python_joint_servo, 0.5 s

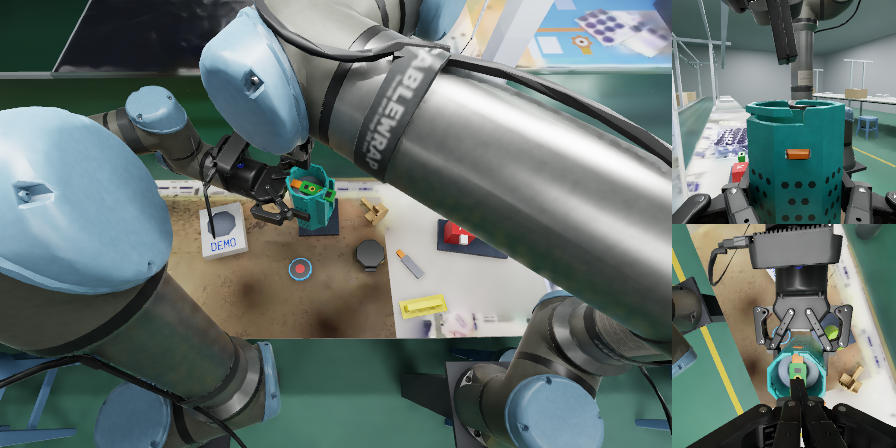R joints -36 -94 -84 -95 101 -15, 367 62 340, -16 9 -98, 92 -35 -19, 0. L joints -73 -106 -112 -140 37 178, 355 50 234, -37 -93 0, -93 37 0, 69. Camera 72 7 749, 41 1 -91, 0 -100 -1
right.servo_j([-0.626, -1.647, -1.463, -1.652, 1.763, -0.262])
right.gripper.move(0.000)
left.servo_j([-1.281, -1.854, -1.955, -2.441, 0.650, 3.112])
left.gripper.move(0.069)

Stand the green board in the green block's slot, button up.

right.servo_j([-0.540, -1.418, -1.731, -1.563, 1.582, -0.164])
right.gripper.move(0.036)
left.gripper.move(0.029)
